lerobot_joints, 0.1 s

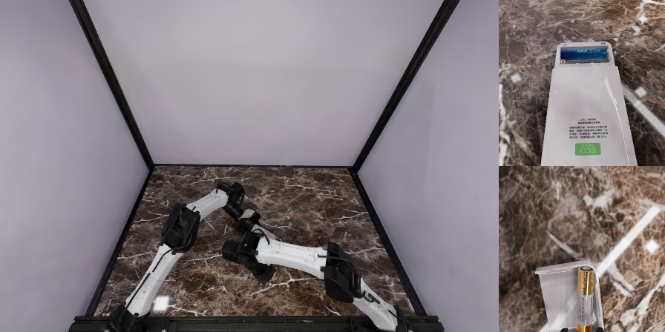R joints 73 141 122 -85 9 117, 172 -17 31, 5 -26 -96, -73 -67 15, 15. L joints -33 154 128 -64 59 91, 351 10 16, -46 -73 -51, -84 54 -1, 54. Camera -88 60 874, 69 -2 -72, -1 -100 3
{"right_j1.pos": 73.1, "right_j2.pos": 140.9, "right_j3.pos": 122.2, "right_j4.pos": -84.9, "right_j5.pos": 8.5, "right_j6.pos": 116.5, "right_grip.pos": 16, "left_j1.pos": -32.6, "left_j2.pos": 154.4, "left_j3.pos": 128.4, "left_j4.pos": -64.3, "left_j5.pos": 59.0, "left_j6.pos": 91.4, "left_grip.pos": 58}

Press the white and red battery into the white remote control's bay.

{"right_j1.pos": 72.5, "right_j2.pos": 141.1, "right_j3.pos": 123.3, "right_j4.pos": -86.1, "right_j5.pos": 9.2, "right_j6.pos": 116.6, "right_grip.pos": 16, "left_j1.pos": -32.6, "left_j2.pos": 154.4, "left_j3.pos": 128.4, "left_j4.pos": -64.3, "left_j5.pos": 59.0, "left_j6.pos": 91.4, "left_grip.pos": 46}
